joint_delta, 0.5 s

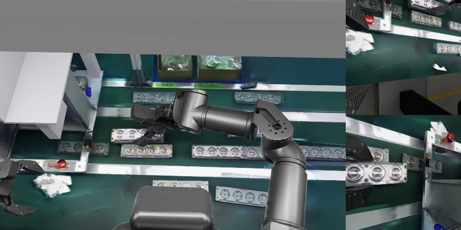R joints -85 -18 102 -86 -64 35 26, 444 147 59, -3 57 -82, 100 5 0, 54. L joints 88 56 82 -118 26 -8 -86, 190 422 169, 0 -50 -87, -100 0 0, 108. Camera -7 -16 1155, 45 2 -90, 4 -100 -1

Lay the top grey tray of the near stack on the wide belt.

R547533531672567397590487
